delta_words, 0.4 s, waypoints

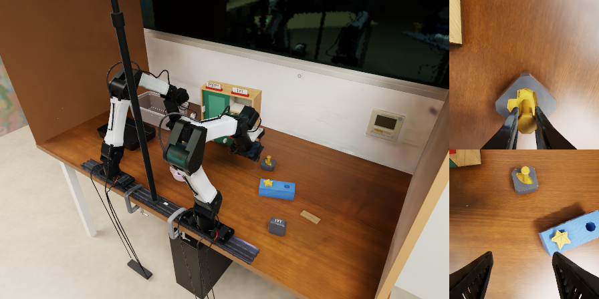R 97 739 1012, 29 87 41, 83 0 -56, 65. L -218 845 1336, 23 97 -8, -36 1 -93, 18. Camera 901, 0 57 82, 100 1 0

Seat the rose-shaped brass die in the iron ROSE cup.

R right 0 open 1 L left 1 away 2 ccw 1 tipleft 1 open 18
